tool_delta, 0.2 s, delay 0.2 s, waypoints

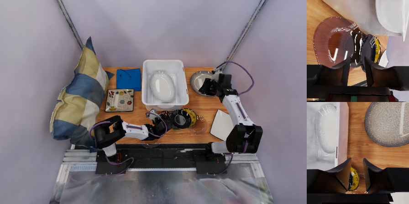R 334 773 555, -23 63 74, 96 28 6, 35. L 108 894 380, 33 52 79, 63 -74 22, 35. Camera 963, 0 86 51, 100 -1 0

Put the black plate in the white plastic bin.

R500500500500500500501 L490521511495502496465
